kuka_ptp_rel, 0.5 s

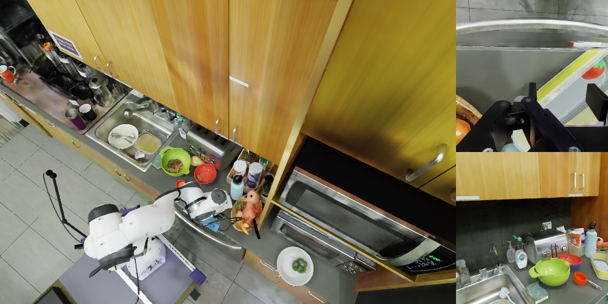R joints 6 -19 -35 -155 -4 132 -33, 335 -140 145, -5 18 -98, -15 97 18, 56. Camera 65 -488 1566, 38 32 -87, 63 -77 0

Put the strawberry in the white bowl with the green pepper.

PTP_REL {A1 13.52, A2 19.21, A3 0.04, A4 9.43, A5 12.69, A6 -8.55, A7 -19.82}
GRIP(55.6)
